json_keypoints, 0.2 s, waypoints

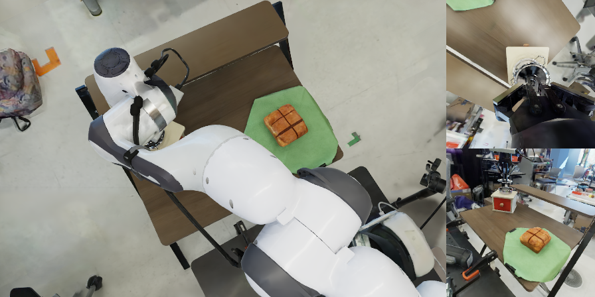R 694 275 204, 0 4 -100, -63 78 3, 17. Camera 279 238 1197, 25 -13 -96, -45 -89 0
{"arm": {"points": [693.6, 270.2, 324.2, 705.7, 260.7, 203.8, 682.6, 289.5, 204.8]}}

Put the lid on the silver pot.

{"arm": {"points": [699.1, 276.9, 321.7, 705.4, 268.3, 201.7, 693.1, 284.4, 201.6]}}
